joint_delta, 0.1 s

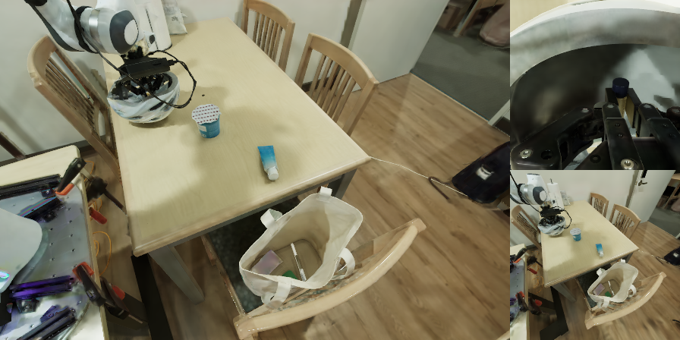R joints 20 36 23 -122 -20 157 -32, 402 415 83, -2 9 -100, -100 -2 2, 14. Camera 355 -420 605, 31 55 -78, 87 -49 1

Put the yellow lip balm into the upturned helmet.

R523524478516489524525486
